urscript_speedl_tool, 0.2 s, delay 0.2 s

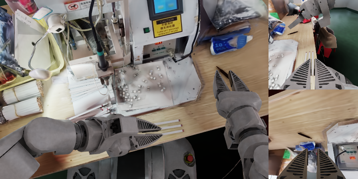R 259 738 305, 1 55 84, -100 0 2, 30. L 62 761 143, 76 64 15, 18 1 -98, 10. Camera 798, 0 94 33, 100 0 0

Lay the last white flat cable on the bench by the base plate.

speedl(in_tool([0.000, 0.000, 0.000, 0.00, 0.00, 0.00]), a=5) # right
rq_move(188) # right
speedl(in_tool([0.037, 0.025, -0.230, 0.02, 0.03, 0.00]), a=5) # left
rq_move(166) # left
